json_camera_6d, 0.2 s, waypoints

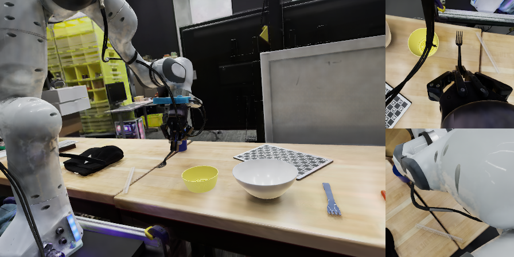R -68 72 915, -9 98 -17, -93 -2 37, 14. Camera 371, -13 -96 -23
{"arm": {"position": [-0.068, 0.072, 0.915], "rotation": [-0.365, -0.187, -0.912, -0.927, -0.018, 0.375], "gripper": 0.014}}

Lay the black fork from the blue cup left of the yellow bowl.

{"arm": {"position": [-0.048, 0.120, 0.885], "rotation": [-0.371, -0.301, -0.879, -0.924, 0.028, 0.380], "gripper": 0.000}}
